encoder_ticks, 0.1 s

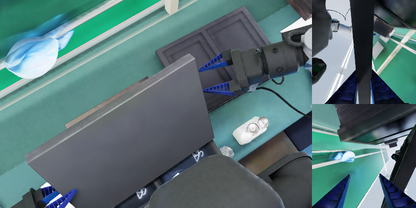R joints 19 -82 -14 -107 -157 58 9, 326 -244 333, 34 86 -38, -87 44 21, 63. L joints 9 73 4 -107 164 76 -21, 259 182 381, 4 -100 -2, 86 4 -52, 24. Camera 146 22 1124, 23 -15 -96, -53 -85 0
2269,1117,1893,832,265,2707,2153,63,2156,2874,2094,834,3914,2909,1812,24

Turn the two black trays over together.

2239,1117,1961,867,229,2738,2201,69,2145,2885,2060,847,3922,2906,1757,6
